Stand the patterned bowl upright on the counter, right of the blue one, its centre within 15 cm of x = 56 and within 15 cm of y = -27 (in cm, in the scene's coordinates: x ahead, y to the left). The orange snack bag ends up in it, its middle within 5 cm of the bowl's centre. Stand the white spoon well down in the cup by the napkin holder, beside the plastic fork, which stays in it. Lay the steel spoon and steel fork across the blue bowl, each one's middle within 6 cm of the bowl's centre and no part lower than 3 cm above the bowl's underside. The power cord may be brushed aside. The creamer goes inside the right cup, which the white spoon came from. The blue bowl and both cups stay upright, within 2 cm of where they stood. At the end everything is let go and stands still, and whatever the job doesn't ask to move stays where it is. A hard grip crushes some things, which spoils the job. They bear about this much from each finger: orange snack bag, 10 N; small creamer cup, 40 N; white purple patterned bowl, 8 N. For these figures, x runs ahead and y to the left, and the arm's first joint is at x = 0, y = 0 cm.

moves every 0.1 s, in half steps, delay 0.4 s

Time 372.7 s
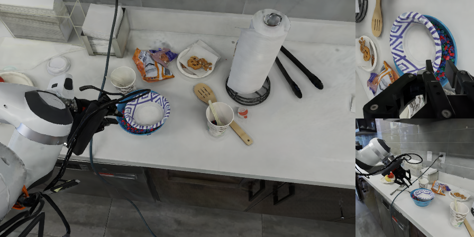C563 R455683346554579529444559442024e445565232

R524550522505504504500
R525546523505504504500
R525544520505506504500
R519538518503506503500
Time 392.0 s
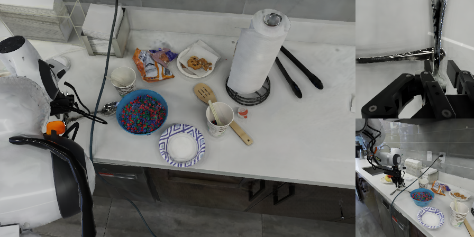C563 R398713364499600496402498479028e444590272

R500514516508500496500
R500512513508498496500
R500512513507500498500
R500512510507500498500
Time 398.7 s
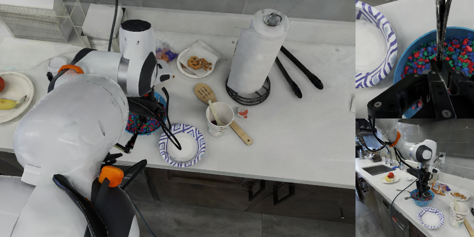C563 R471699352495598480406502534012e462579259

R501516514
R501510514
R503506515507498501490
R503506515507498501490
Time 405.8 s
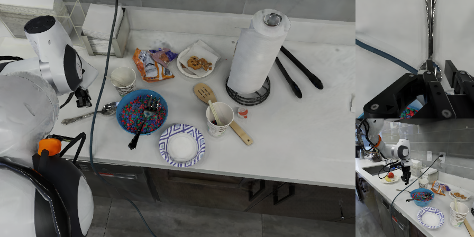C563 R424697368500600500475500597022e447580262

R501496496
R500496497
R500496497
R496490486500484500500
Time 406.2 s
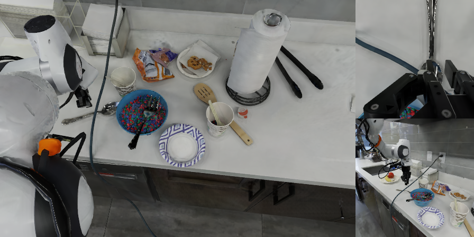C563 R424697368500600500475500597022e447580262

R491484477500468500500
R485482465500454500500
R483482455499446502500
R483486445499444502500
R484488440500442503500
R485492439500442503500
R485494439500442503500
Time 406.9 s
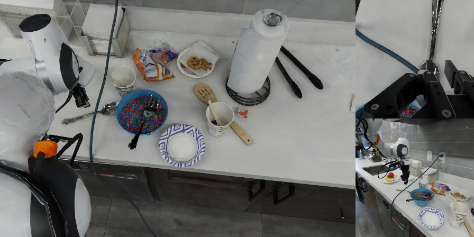C563 R422695366501600500463501593022e447579260

R488498449503442503500
R489500457503442505500
R489502466503442505500
R490504471505442507500
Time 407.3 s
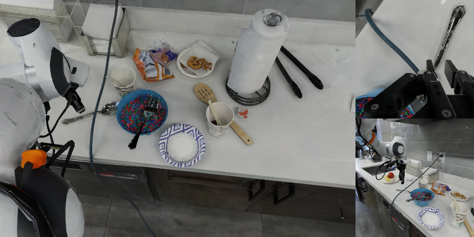C563 R419693359501600498439502579022e446576256

R489504473505442507500
R486504473505444507500
R487504471505444507500
R484504472505444507500
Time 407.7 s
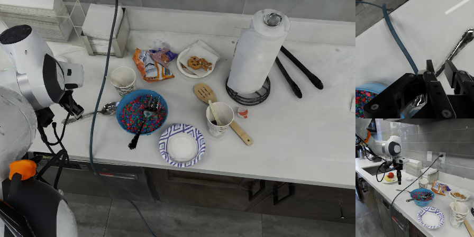C563 R418693353502600497419504559022e446573252

R486504470505442507500
R486504470505442507500
R484506469505444507500
R484506469504444508500
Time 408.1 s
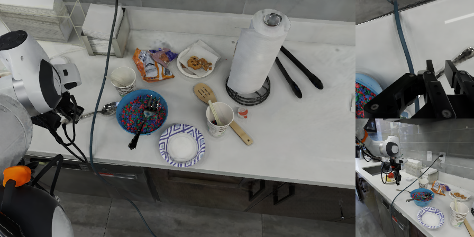C563 R416693349503600497406504535022e446572249

R484506469504444508500
R484506469505444509500
R484506469506444508500
R483506468506444508500
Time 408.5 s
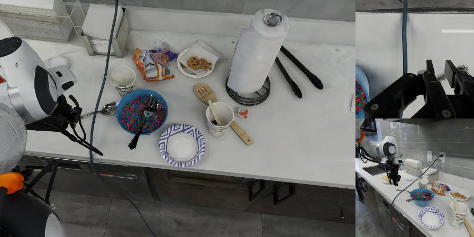C563 R414694345503600497400503508022e445571247

R484506466505444507500
R484506466505444507500
R489504478505458507500
R490504481506462508500
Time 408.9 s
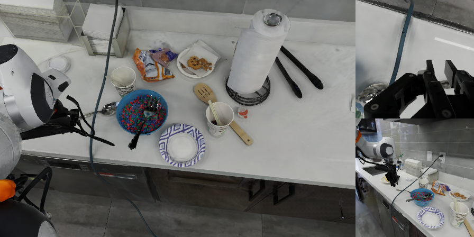C563 R412695341503600497401502484022e445570245

R490504484506464508500
R488504483506464508500
R492502488508474506500
R492502488508476506500
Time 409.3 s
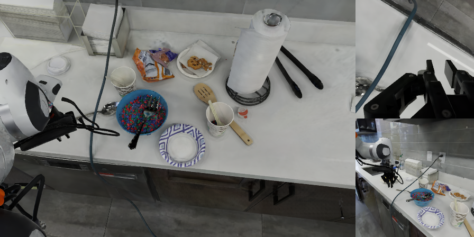C563 R410696336503600497409501459022e444569242

R492502488505474507500
R491502485505470507500
R490502487505472507500
R494502492506480508500
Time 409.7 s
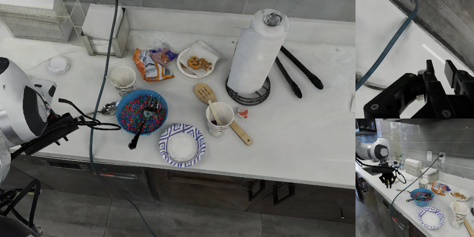C563 R409696333503600497417501444022e444568241

R495500496508488506500
R497500500508492506500
R497500503506494505500
R497500503506496505500
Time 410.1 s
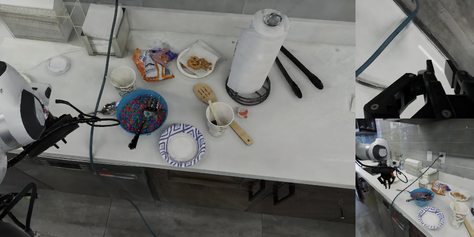C563 R408697331503600497424500435022e443568239

R497500503505496507500
R499500502505498507500
hold
hold
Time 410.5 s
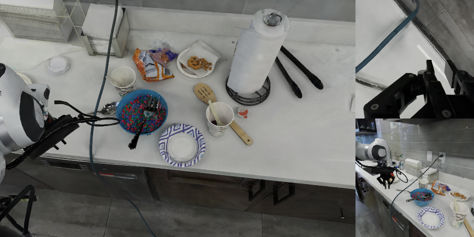C563 R408697331503600497426500432022e443567239

hold
hold
hold
hold
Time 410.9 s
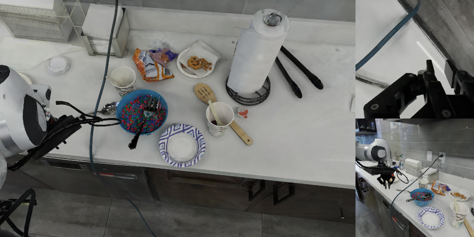C563 R408697331500600500427500432022e443567238

hold
R503500513501516498500
R508500522503532500500
R512500530504546498500
R514502537504552498500
R516502541505556497500
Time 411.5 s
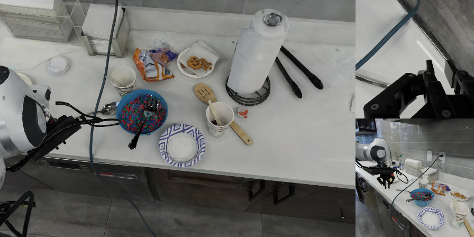C563 R407697331500600500427500432022e443567237

R515504545504556495500
R513508547504556495500
R509510549504556495500
R509512549504556495500
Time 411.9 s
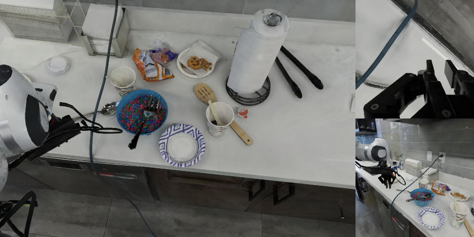C563 R409696333499600502415501447022e443567237

R506512549504558498500
R506512549504558498500
R509512549504558495500
R509514549504556495500
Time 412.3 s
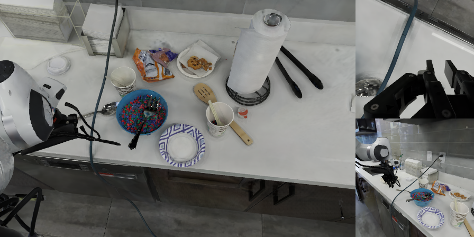C563 R412695337501600504405503469022e444567239

R509514549504556495500
R510514547504556495500
R512514549504558495500
R513514547502558494500
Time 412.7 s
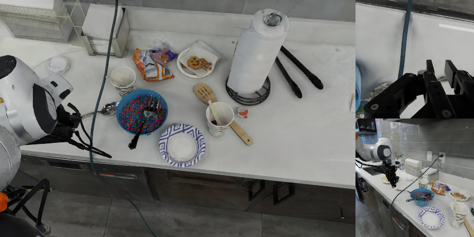C563 R414695343503600507400503499022e445569242

R513514547501558496500
R515514545499558494500
R517516542499558494500
R518516541499558492500
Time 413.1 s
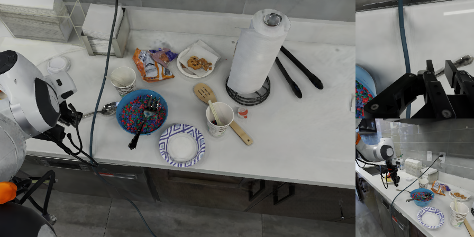C563 R416695348505599509404503526022e445570245

R518516541499558492500
R518514541499558492500
R518514541499558492500
R520514542499558492500
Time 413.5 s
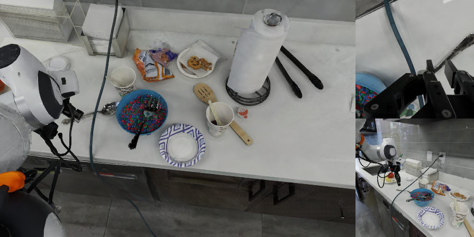C563 R417695353506599510414500551022e445572248

R520516542498558490500
R520516539498554490500
R518518538498550490500
R517518532498544490500
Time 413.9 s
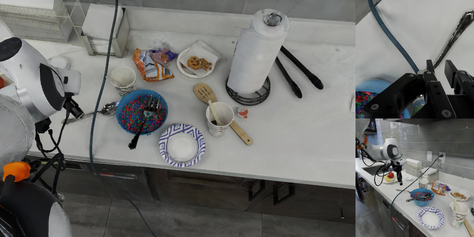C563 R419695358509599510431499573022e445573251

R517518530498540490500
R517516527498538490500
R517516527498536490500
R515516523498532490500
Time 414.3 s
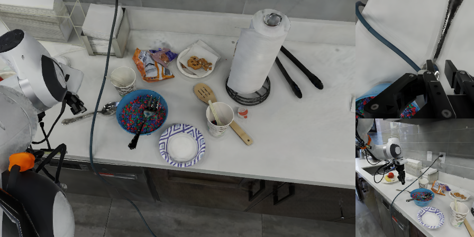C563 R421695362511599508451498587022e444575255

R513516519496522489500
R510516513496514489500
R510516510495510491500
R509516508495508491500
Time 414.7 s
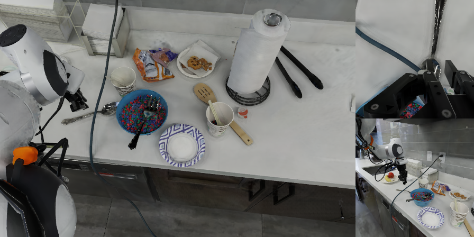C563 R422695365512599507466497594022e444577257

R511514506495508491500
R509514505495506491500
R506514505496504492500
R503510505497504495500
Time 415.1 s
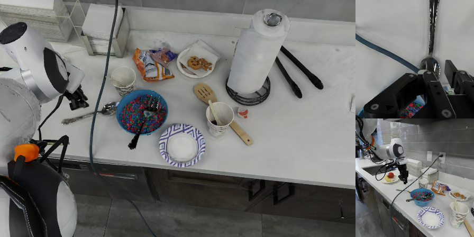C563 R422695366512599507471497596022e443578258

R502506504
hold
hold
R501496498
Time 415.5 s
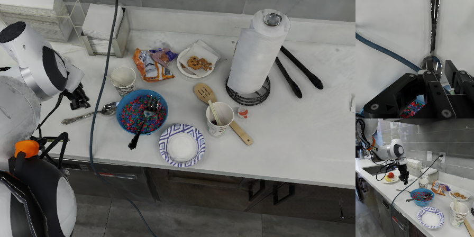C563 R423697367516599505473500596022e443579260

R501498496
R501498496
R501498496
R501498496
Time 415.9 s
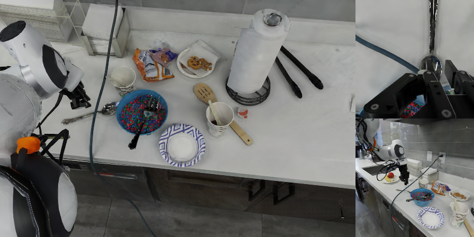C563 R423697368517599504474501597022e442580261

R501498496
R501498496
R501498496
R497524495500498500505
R492550494500498500505
R491570495
R489578501
R488570508
R493560512506498502500
R494548513506498502500
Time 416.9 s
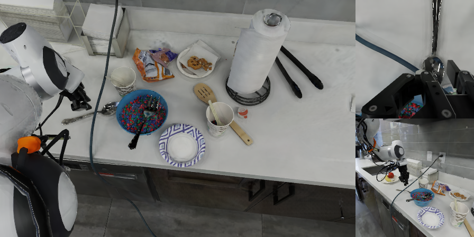C563 R424700366517598503474502596027e442581262

R497540513506500502500
R496530512506500502500
R496526512506500502500
R496526512506500502500
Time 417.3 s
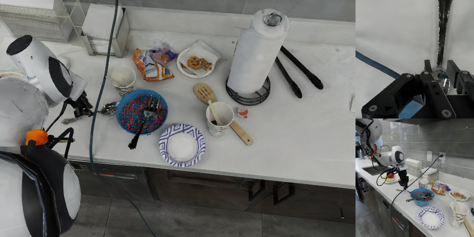C563 R423709365518598502473503596027e442584265

R497528510506500502500
R497530510
R497532510
R495526509
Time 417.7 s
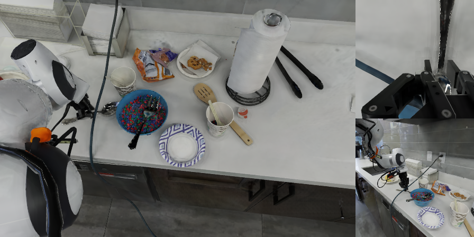C563 R423712366518598502473503596027e442585267

R495520509
R494514511
R494512511
R494512511
